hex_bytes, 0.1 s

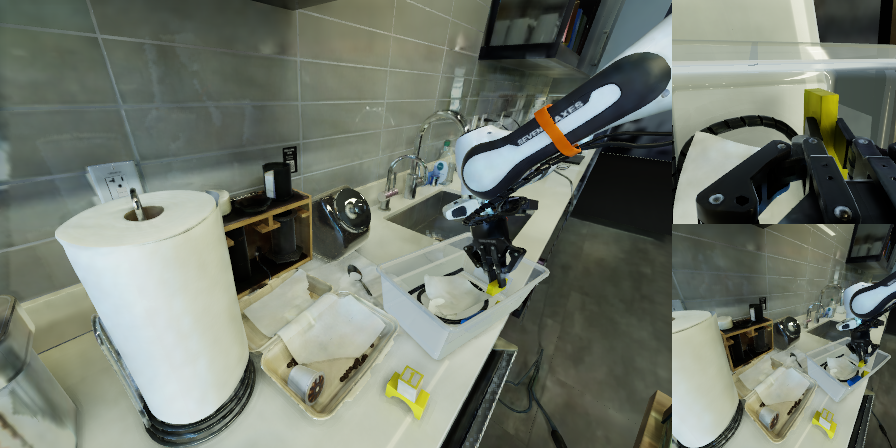R 386 393 490, 27 92 -30, 47 -40 -79, 17. Camera 453, 1 46 89, 100 -3 0

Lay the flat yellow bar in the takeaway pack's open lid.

7587E977A8017C1886FFF
